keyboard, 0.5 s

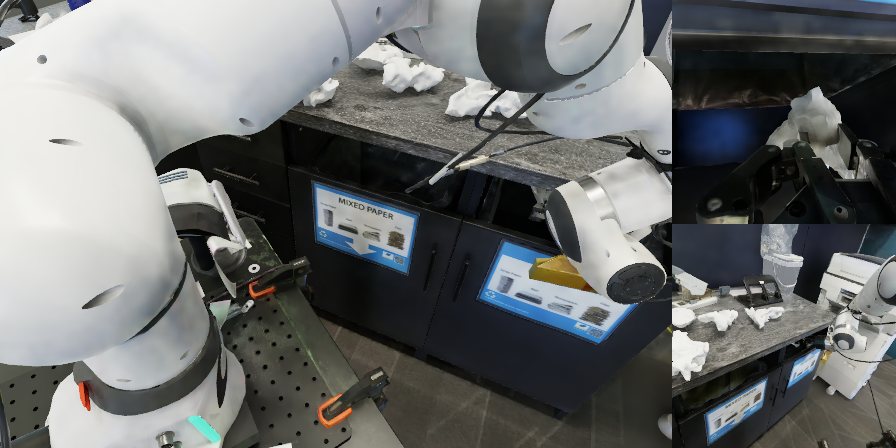R 460 558 615, 21 41 89, -97 -6 25, 29. Camera 436, 0 70 71, 100 0 0

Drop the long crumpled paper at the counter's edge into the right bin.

> x28
